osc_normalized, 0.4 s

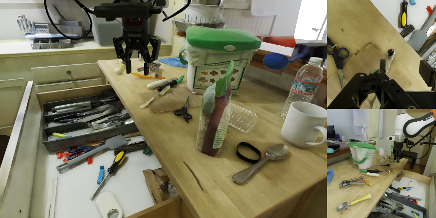R 512 -140 126, -2 -8 -100, -49 87 -5, 55. Camera 190 -602 307, 60 64 -48, 74 -67 5

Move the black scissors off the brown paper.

[0.220, -0.216, -0.170, 0.032, -0.009, 0.060, -0.12]
